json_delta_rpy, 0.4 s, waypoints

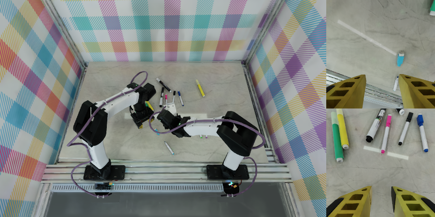R 283 -26 65, 68 13 -72, 23 -97 4, 24. L 233 106 93, -19 -9 -98, 56 -83 -3, 42. Camera -169 1 952, 50 1 -87, 0 -100 -1

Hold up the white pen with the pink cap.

{"right": {"position": {"x": 61.1, "y": 10.7, "z": 5.3}, "rotation": {"roll": 1.6, "pitch": 0.3, "yaw": -5.7}, "grip": 0.25}, "left": {"position": {"x": -0.2, "y": 7.4, "z": 24.6}, "rotation": {"roll": -0.5, "pitch": -1.4, "yaw": -0.6}, "grip": 0.47}}
